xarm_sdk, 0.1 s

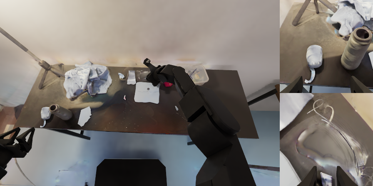R 631 -135 13, 36 47 -81, 78 -62 -1, 23. L 308 357 149, 87 1 -50, 1 -100 0, 55. Camera 229 -97 659, 43 2 -90, 1 -100 -2
right.set_servo_cartesian([631.0, -134.6, 13.4, -179.3, -36.1, 51.2])
right.set_gripper_position(194)
left.set_servo_cartesian([307.6, 357.1, 149.2, -179.7, -60.0, 0.4])
left.set_gripper_position(468)

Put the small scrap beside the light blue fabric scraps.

right.set_servo_cartesian([632.9, -141.8, 11.7, -180.1, -35.4, 50.8])
right.set_gripper_position(208)
left.set_servo_cartesian([307.5, 356.9, 149.0, -180.0, -60.0, 0.7])
left.set_gripper_position(474)
